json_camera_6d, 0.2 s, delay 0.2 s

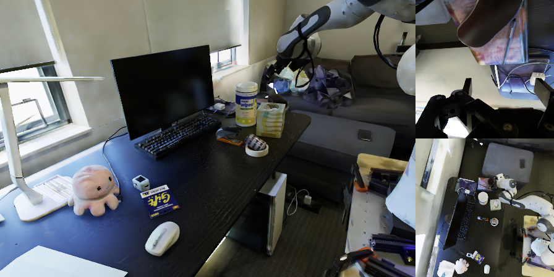R 341 -327 1275, -21 49 84, -75 48 -46, 87. Camera 521, -6 -89 -45
{"arm": {"position": [0.341, -0.327, 1.275], "rotation": [0.631, 0.729, -0.265, -0.746, 0.477, -0.465], "gripper": 0.087}}

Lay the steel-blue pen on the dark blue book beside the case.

{"done": true}
